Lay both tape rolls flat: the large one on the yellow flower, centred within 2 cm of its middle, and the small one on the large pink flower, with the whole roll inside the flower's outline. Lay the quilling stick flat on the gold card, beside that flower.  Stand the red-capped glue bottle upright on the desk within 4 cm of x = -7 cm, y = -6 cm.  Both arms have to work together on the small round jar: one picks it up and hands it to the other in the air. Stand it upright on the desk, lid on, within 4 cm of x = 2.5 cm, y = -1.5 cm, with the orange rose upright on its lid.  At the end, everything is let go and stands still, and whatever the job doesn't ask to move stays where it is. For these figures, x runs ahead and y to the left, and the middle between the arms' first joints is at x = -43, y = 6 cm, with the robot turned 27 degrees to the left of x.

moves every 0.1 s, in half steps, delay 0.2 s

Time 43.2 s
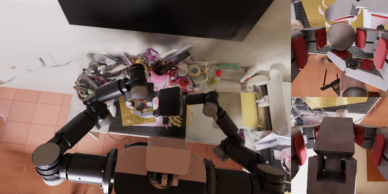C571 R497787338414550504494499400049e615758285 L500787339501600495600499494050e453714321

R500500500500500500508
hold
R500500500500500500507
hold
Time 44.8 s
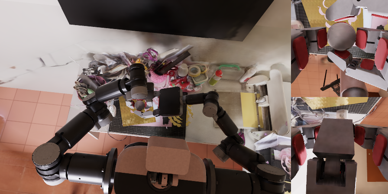C571 R497788338414551505494499400048e615758285 L500786339501600496600499494050e453714321

hold
R500502500500500500506
hold
hold
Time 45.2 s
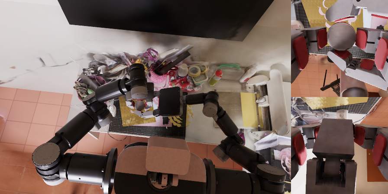C571 R497787338414551505494499400050e615758285 L500786339501600496600499494050e453714321

hold
hold
R500498500500500500505
hold
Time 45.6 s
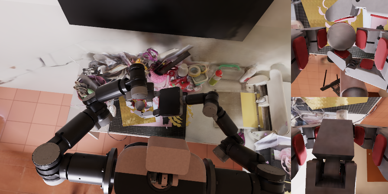C571 R497788338414551505494499400050e615758285 L500786339500600496600499494050e453714321

R500500500500500500507
hold
R500500500500500500507
hold
